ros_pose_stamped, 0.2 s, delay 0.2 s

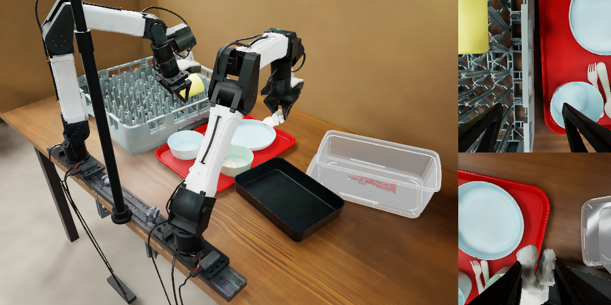R 476 -153 151, 17 4 -98, 14 -99 -2, 34. L 337 156 165, 29 1 -96, -12 -99 -5, 67. Camera -364 -705 711, 60 55 -58, 67 -74 0
right_pose: {position: {x: 0.4759, y: -0.1535, z: 0.1507}, orientation: {x: -0.994, y: -0.068, z: -0.089, w: 0.015}}
right_gripper: {position: 0.0343}
left_pose: {position: {x: 0.3374, y: 0.1555, z: 0.1650}, orientation: {x: -0.987, y: 0.062, z: -0.147, w: 0.014}}
left_gripper: {position: 0.0667}

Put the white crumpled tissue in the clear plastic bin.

right_pose: {position: {x: 0.4760, y: -0.2224, z: 0.1742}, orientation: {x: -0.986, y: -0.112, z: -0.120, w: 0.020}}
right_gripper: {position: 0.0299}
left_pose: {position: {x: 0.3094, y: 0.1214, z: 0.1548}, orientation: {x: -0.981, y: 0.045, z: -0.186, w: 0.032}}
left_gripper: {position: 0.0597}
